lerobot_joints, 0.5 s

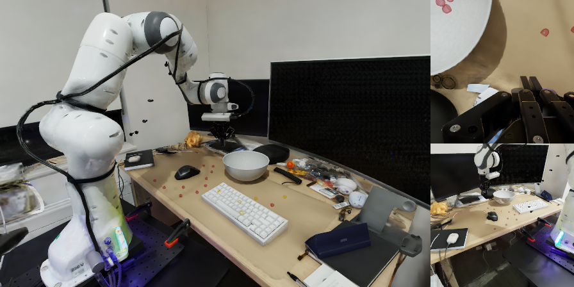R joints 1 31 3 -103 -5 135 -8, 663 34 119, 3 -2 -100, -24 97 -3, 7. Camera -217 -560 503, 76 56 -34, 58 -81 -4
{"j1.pos": 1.2, "j2.pos": 30.6, "j3.pos": 2.5, "j4.pos": -102.6, "j5.pos": -5.0, "j6.pos": 135.0, "j7.pos": -8.4, "grip.pos": 8}

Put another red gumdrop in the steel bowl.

{"j1.pos": -10.3, "j2.pos": 29.1, "j3.pos": 0.8, "j4.pos": -109.7, "j5.pos": -1.7, "j6.pos": 139.7, "j7.pos": -24.6, "grip.pos": 0}
